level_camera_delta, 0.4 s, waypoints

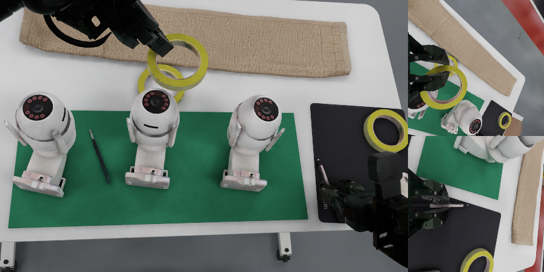R 395 834 218, -14 83 55, 97 0 25, 17. L 14 627 416, 41 86 30, 59 0 -81, 16. Camera 851, 13 93 35, 99 -14 0

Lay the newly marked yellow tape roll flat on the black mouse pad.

R435363577502500500517 L500500500500500500484
